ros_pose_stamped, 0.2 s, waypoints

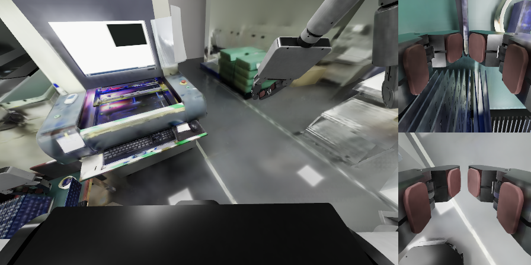R 593 -324 551, 47 -5 -88, -12 -99 -1, 23. L 281 999 41, 1 0 -100, 37 -93 0, 17. Base. Camera 59 -2 858, 67 -2 -74, -1 -100 1
right_pose: {position: {x: 0.5926, y: -0.3239, z: 0.5509}, orientation: {x: 0.969, y: -0.061, z: 0.241, w: 0.010}}
right_gripper: {position: 0.0225}
left_pose: {position: {x: 0.2809, y: 0.9994, z: 0.0407}, orientation: {x: -0.982, y: -0.190, z: -0.005, w: 0.001}}
left_gripper: {position: 0.0167}
base: {forward: 0.0000, left: 0.0000, turn_left: 0.000}

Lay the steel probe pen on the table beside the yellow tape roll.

right_pose: {position: {x: 0.5925, y: -0.3238, z: 0.5509}, orientation: {x: 0.969, y: -0.061, z: 0.240, w: 0.010}}
right_gripper: {position: 0.0226}
left_pose: {position: {x: 0.2769, y: 0.9990, z: 0.0256}, orientation: {x: -0.981, y: -0.192, z: -0.002, w: 0.000}}
left_gripper: {position: 0.0164}
